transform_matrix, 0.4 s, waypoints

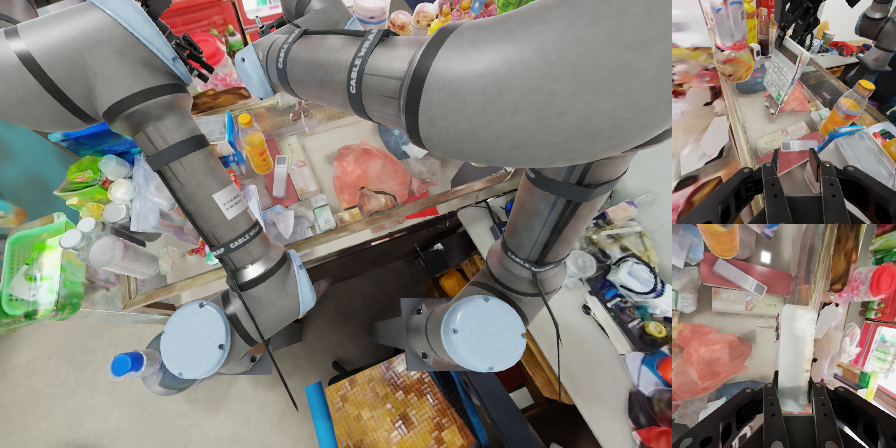R 667 70 218, 39 2 -92, 82 43 36, 35. L 689 359 190, -20 -71 -67, -98 13 15, 42. Camera 8 11 737, 37 -1 -93, -2 -100 1
right matrix: -0.407 0.824 0.394 0.667 0.900 0.435 0.021 0.070 -0.154 0.364 -0.919 0.218; gripper: 0.035
left matrix: 0.016 -0.979 -0.201 0.689 -0.689 0.135 -0.712 0.359 0.725 0.150 -0.673 0.190; gripper: 0.042

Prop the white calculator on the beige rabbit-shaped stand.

right matrix: -0.423 0.820 0.385 0.670 0.894 0.448 0.027 0.071 -0.150 0.356 -0.922 0.193; gripper: 0.000
